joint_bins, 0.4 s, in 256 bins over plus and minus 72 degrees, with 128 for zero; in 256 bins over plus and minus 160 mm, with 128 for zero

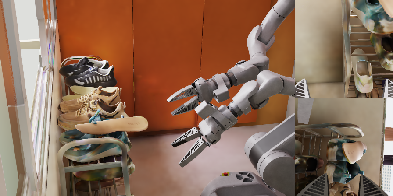R joints -42 -21 -76 -99 -53 -60 11, 503 56 137, 93 20 -30, 30 6 95, 50. L joints 67 1 0 -102 -1 55 -1, 518 231 32, 76 -1 -65, -1 -100 0, 119. Base. Camera 808 1427 792, -14 -90 -41, -99 15 0

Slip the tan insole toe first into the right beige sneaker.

128 128 128 128 128 128 128 106 128 128 128 128 128 128 128 252 140 138 128
